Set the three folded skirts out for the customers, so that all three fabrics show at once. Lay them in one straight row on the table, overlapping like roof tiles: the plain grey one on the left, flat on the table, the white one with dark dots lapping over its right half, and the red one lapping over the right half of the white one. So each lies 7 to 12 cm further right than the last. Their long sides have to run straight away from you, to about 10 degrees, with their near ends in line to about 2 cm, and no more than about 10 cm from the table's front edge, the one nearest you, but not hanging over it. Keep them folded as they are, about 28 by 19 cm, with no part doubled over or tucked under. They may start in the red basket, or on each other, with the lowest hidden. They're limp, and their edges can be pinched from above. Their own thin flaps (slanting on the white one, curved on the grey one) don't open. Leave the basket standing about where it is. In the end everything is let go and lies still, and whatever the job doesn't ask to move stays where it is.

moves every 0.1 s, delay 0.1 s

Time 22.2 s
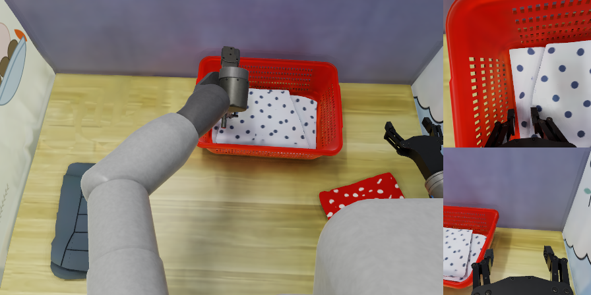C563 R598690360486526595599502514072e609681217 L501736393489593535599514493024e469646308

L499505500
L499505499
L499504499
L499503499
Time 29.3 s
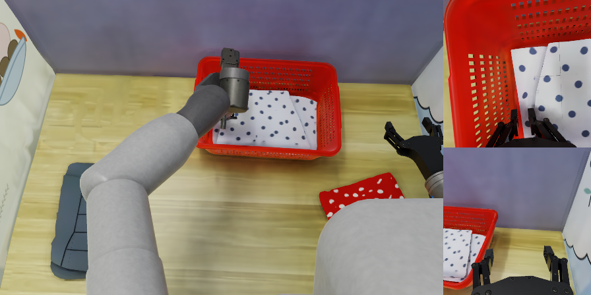C563 R598690360486526595599502514072e609681217 L500736391486593534598517493015e468645308

L502494505
L501494505
L501494505
L502494505
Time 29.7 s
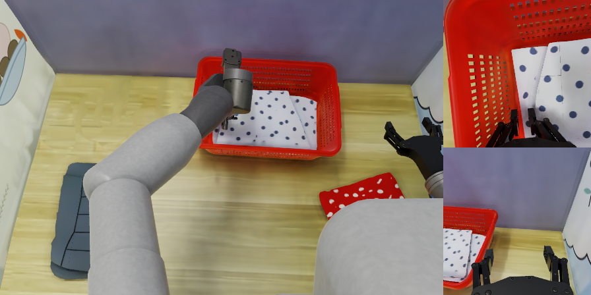C563 R598690360486526595599502514072e609681217 L500736391484593535598519493015e469645308

L502496503
L502497502
L501498501
hold
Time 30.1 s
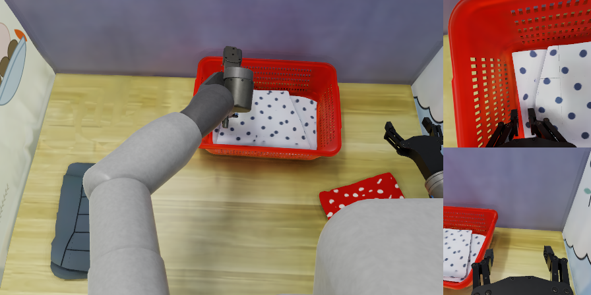C563 R598690360486526595599502514072e609681217 L500735392484592535598519494015e469645309

hold
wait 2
L497501500500500502500
L495501500500500503500
L495504500500500504500
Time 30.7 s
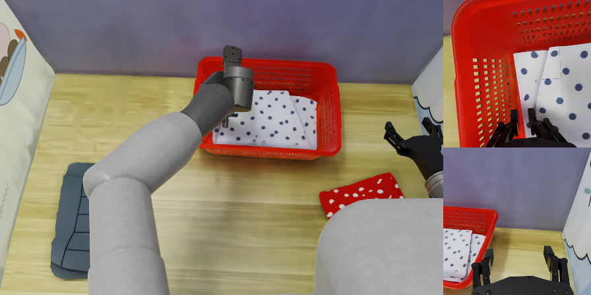C563 R598690360486526595599502514072e609681217 L500735393483592536598520494015e470645309

L496506499500501504500
L498509499
L499511498
L500509498
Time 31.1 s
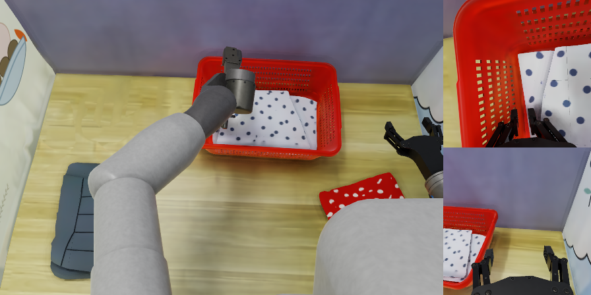C563 R598690360486526595599502514072e609681217 L498736393480591537597524493015e471646309

L500508497
L500509498
L500510498
L500509497
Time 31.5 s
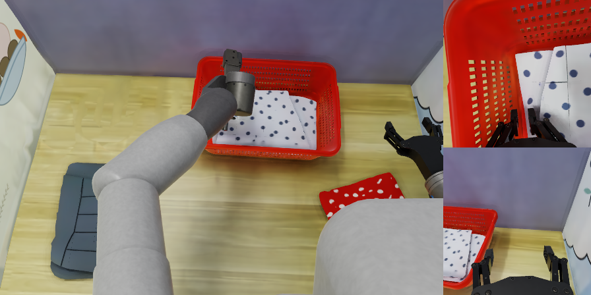C563 R598690360486526595599502514072e609681217 L499738393480591537597524493015e472646309

L499509496
L499509495
L499508495
L499507495
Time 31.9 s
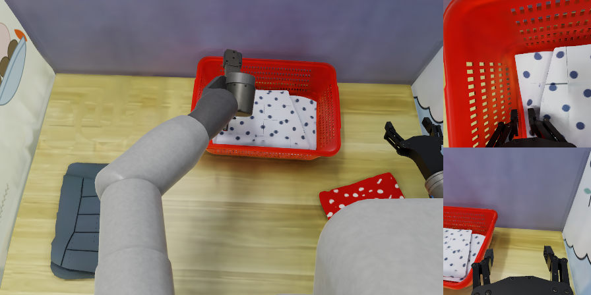C563 R598690360486526595599502514072e609681217 L499739394480591537597524494015e473647309

L499507494
L499507494
L499507494
L499507494
L499507494
L499507494
L499507494
L499507494
L499507494
L499507494
L499507494498500500485
L499507494498500500485
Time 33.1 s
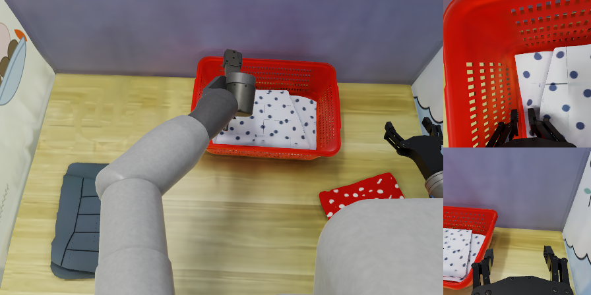C563 R598690360486526595599502514072e609681217 L499739394480591537597524494015e473647309

L499506495498500501493
L500503498
L500503498
L500502498
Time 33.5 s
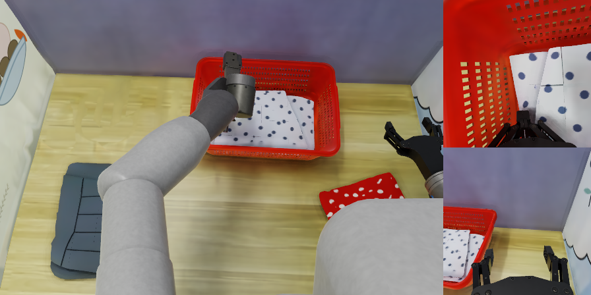C563 R598690360486526595599502514072e609681217 L498740393479591536597525494000e474647309

L500502498
L500502498
L500502498
L500502498
L500502498
L500502498
L500502498
L500502498
L500502498
L500502498
L500502498
L500502498
L500502498
L501503498499500498500
L502504498499500496500
L505504498499500492500
L508505497499500489500
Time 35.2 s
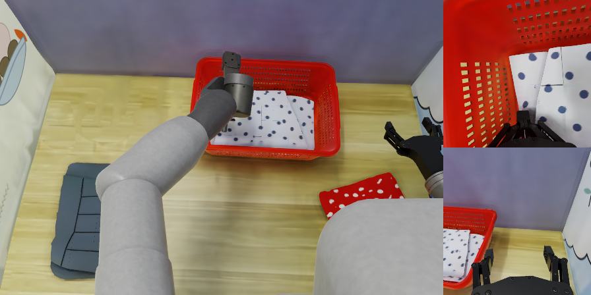C563 R598690360486526595599502514072e609681217 L499740393482592536597522493000e473647308

L511505497499500485500
L513505496498500483500
L513504495498500483500
L512504495498500483500
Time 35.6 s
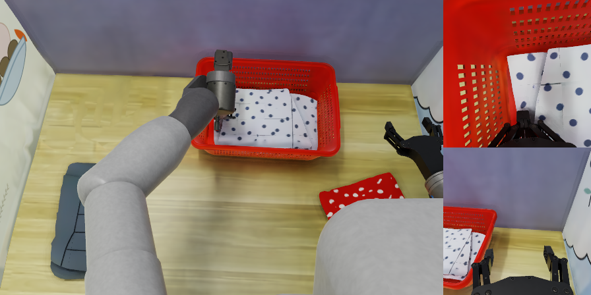C563 R598690360486526595599502514072e609681217 L502741394501594535600502493000e467646307

L513503495498500486500
L512503495498500490500
L510503496499500494500
L508503496499500497500
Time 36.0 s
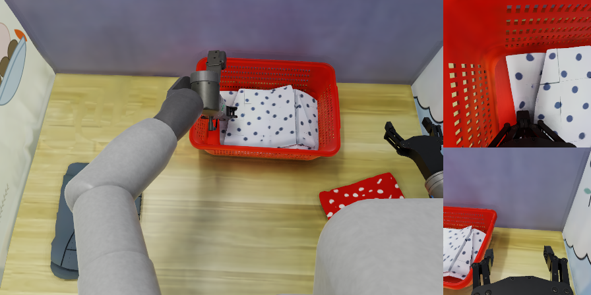C563 R598690360486526595599502514072e609681217 L505741393516593534599486493000e463647306

L510502496
L512502496499501498500
L511502496
L510503496
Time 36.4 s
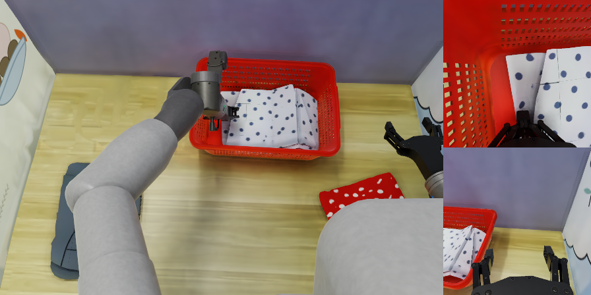C563 R598690360486526595599502514072e609681217 L507741393517592534599484494000e463647306

L510503497
L509502497
L506502496
L504502497
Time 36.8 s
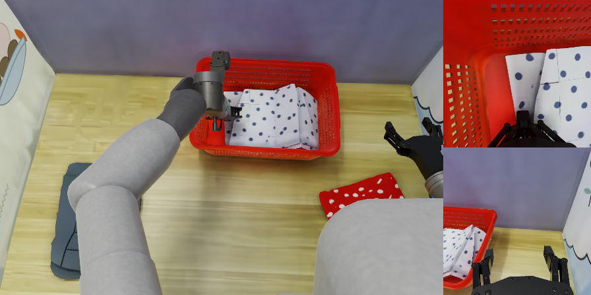C563 R598690360486526595599502514072e609681217 L509741393518592534598483493000e464647306

L504503497
L503502497
L503502497
L503502497
L503502498
L503502498
L503502497
L503502497
L503502498
L502502498
L502502498
L502495498499500499514
L502488497499500499506
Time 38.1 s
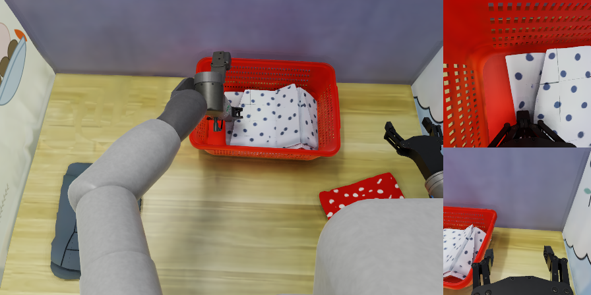C563 R598690360486526595599502514072e609681217 L509741392518592534598483493000e464647306

L501485499500500500508
L500483503
L498486504501500500518
L497490505501500499516
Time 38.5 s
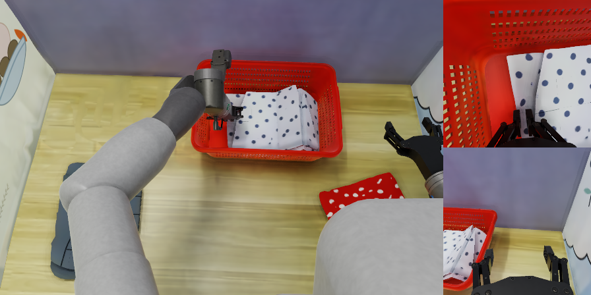C563 R598690360486526595599502514072e609681217 L509737391518593532598483493011e461646306

L496493504501500499523
L496493504501500500515
L498494504501500500514
L499495505501500500507
